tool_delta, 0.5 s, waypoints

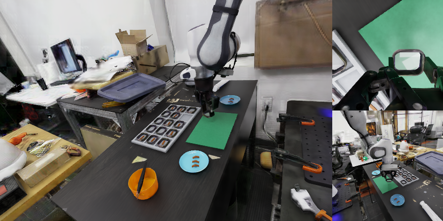R 99 400 662, 1 100 -2, 45 -2 -89, 48. Camera 450, -10 47 88, 98 22 0

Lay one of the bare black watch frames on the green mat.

R527546521502501458460
